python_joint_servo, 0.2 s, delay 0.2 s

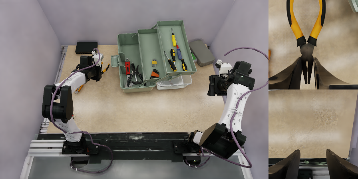R joints -28 72 73 -65 -13 -26, 236 -409 216, 48 0 -88, 0 -100 0, 46. L joints -5 101 63 -9 9 7, 434 239 84, 64 -22 -74, -30 -95 3, 23. Camera -161 15 972, 48 -1 -88, -1 -100 0
right.servo_j([-0.482, 1.255, 1.274, -1.143, -0.225, -0.457])
right.gripper.move(0.046)
left.servo_j([-0.092, 1.761, 1.105, -0.159, 0.161, 0.129])
left.gripper.move(0.023)

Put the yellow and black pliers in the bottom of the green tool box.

right.gripper.move(0.047)
left.servo_j([-0.172, 1.605, 1.290, -0.383, -0.071, -0.147])
left.gripper.move(0.000)
